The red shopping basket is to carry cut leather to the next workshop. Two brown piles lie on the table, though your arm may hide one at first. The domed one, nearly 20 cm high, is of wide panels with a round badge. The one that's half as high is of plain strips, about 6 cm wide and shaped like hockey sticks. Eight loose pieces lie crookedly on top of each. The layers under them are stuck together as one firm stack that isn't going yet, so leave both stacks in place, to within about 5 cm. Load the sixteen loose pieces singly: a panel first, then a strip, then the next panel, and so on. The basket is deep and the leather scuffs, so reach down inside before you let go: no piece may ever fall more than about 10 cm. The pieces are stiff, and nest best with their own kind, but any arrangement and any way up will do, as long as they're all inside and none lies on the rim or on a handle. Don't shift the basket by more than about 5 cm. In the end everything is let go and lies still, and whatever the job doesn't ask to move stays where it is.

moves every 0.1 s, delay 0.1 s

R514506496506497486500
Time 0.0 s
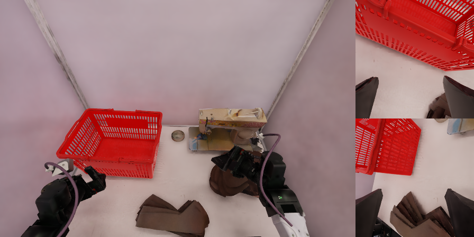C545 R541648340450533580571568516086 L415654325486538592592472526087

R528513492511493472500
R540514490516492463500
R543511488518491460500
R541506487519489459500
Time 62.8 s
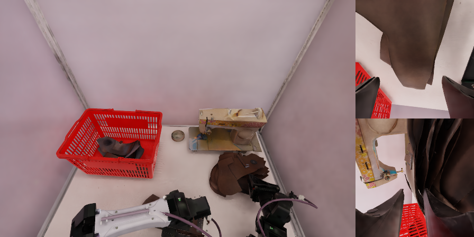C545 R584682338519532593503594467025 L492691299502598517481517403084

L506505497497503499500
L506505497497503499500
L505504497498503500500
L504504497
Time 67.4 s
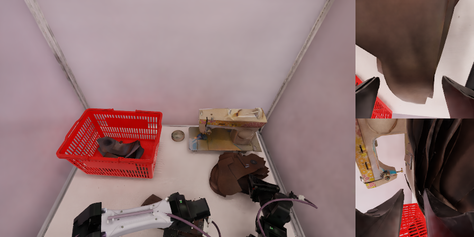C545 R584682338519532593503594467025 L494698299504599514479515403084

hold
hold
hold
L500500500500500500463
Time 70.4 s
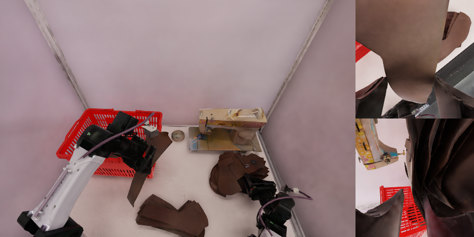C545 R579685342498526597507596475025 L467644333546583530578478442061

R505497511501503499500 L478465533492468474490
R506495508502504500500 L477471537491468474490
R505495506501504500500 L477474541490468474490
R504494505501503500494 L476478546490468475490
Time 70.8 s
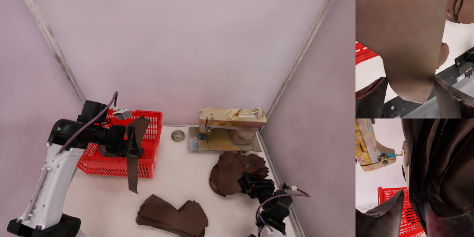C545 R579686344498526597508596475025 L456633342551574544586457473061

R503496504501503501494 L475480550491468475490
R504496504500503501475 L470484553492467476490
R504496504500503501479 L467486556494466476490
R503497503500502502488 L460496562494464480490
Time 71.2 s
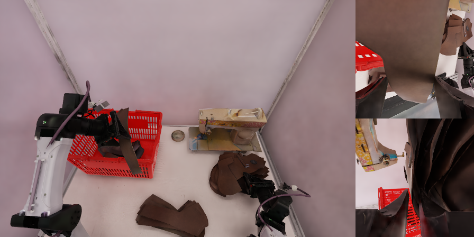C545 R580684345499523597509597477003 L443628356546568556577438512061

R503503501498502502500 L455506567494464483490
R503502501498502502500 L451526566492466490490
R503502501 L448543564489467497490
R503496498 L453562551484471504490
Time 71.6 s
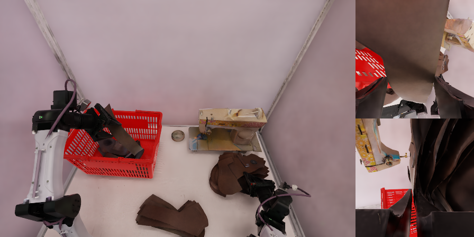C545 R580684345500523597508597477002 L431632369536569563562432539061

R502491495 L458577541479474508490
R501486492 L469590526474477509490
R500482490 L477595515472479510490
R500487492 L486597503470479510490
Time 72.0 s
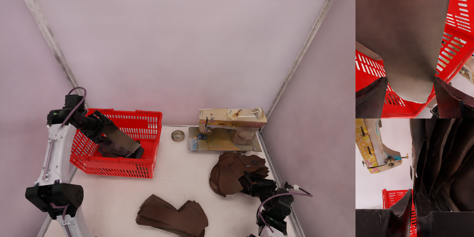C545 R580681344501525597506597475002 L419657377516586548552451570061

R499491495 L493595496470479509490
R497495497 L497584493474482508490
R496495498501497498498 L496575491477484507490
R497492499503497497498 L493555494483487507490
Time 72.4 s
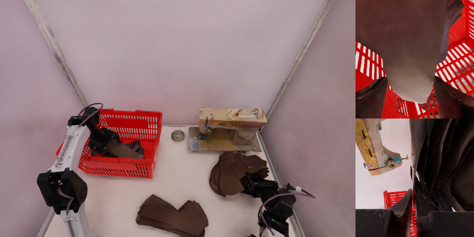C545 R581681343502528596504596472002 L418679373506597525543475587061

R497491499503497497498 L494541496488490506490
R498491500504497497498 L497526500493494505490
R498492500503497498498 L499519501496496504490
R497494500502498498498 L500515503497497503490
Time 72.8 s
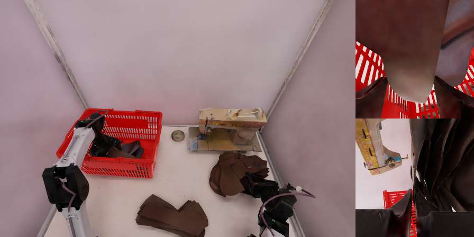C545 R581680342502527596505596473002 L416688371501599515536486592061

R497495500502498499498 L501514504497498503490
R498496500 L501512504497499502490
L501512504497499502490
L502511503
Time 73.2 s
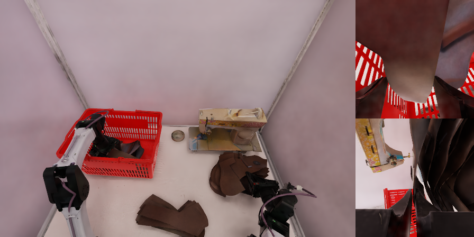C545 R580679342501525597507596475002 L416690371500599513535488593061

L501506503
L500500503
L499497503
L499496502
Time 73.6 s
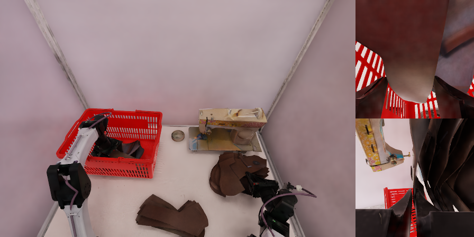C545 R580679342501525597507596475002 L417692371498599511535490593061

L499497502
hold
hold
hold
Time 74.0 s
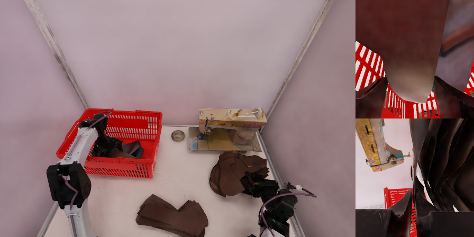C545 R580679342501525597507597475002 L416691372498599512535489593061

hold
hold
L500501499500500500514
L500501499500500500510
L500501499500500500509
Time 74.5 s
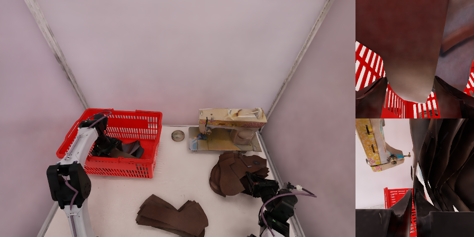C545 R580678342501525597507597475002 L416691372498599512535489593067

hold
hold
hold
R495493503497499505499 L504482497
